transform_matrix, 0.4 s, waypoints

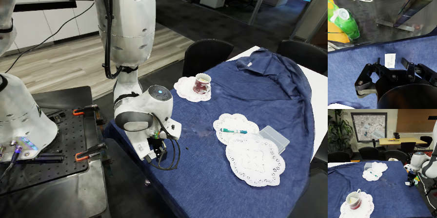R 402 -125 11, -1 1 -100, -18 98 1, 78. Camera 249 -473 677, 31 62 -72, 93 -37 9
matrix: -0.984 -0.180 -0.013 0.402 -0.180 0.984 0.008 -0.125 0.012 0.010 -1.000 0.011; gripper: 0.078

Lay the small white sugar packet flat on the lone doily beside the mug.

matrix: -0.983 -0.186 0.001 0.400 -0.186 0.983 0.001 -0.127 -0.001 0.001 -1.000 0.010
